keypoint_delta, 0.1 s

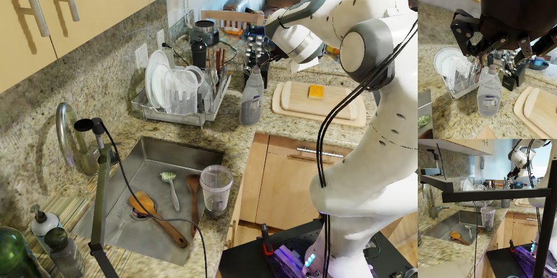R 231 499 1102, -37 71 60, 84 -1 54, 85. Camera 961, 0 63 78, 100 0 0

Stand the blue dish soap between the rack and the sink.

R502500499495497493491500499
